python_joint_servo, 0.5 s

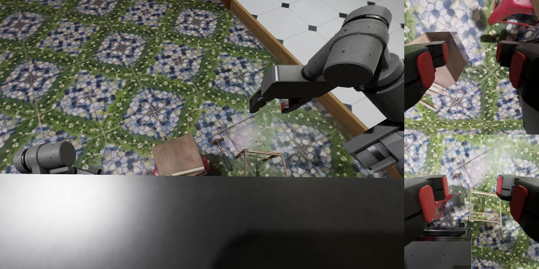R joints 152 -84 36 97 44 -116 -115, 561 -264 309, 28 0 -96, 0 -100 0, 106. L joints -71 -113 91 -124 20 99 28, 307 419 37, 6 -2 -100, -33 -95 0, 106. Torso joints 395. Base. Camera 137 -2 944, 43 0 -90, 1 -100 1
right.servo_j([2.658, -1.465, 0.624, 1.691, 0.775, -2.024, -2.008])
right.gripper.move(0.106)
left.servo_j([-1.234, -1.967, 1.587, -2.156, 0.357, 1.728, 0.484])
left.gripper.move(0.106)
torso.move(0.395)
base.move(0.000, 0.000, 0.000)

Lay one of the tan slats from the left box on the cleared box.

right.servo_j([2.622, -1.452, 0.603, 1.693, 0.747, -1.986, -2.016])
left.servo_j([-1.217, -1.975, 1.042, -2.156, 0.118, 1.595, 0.591])
torso.move(0.408)
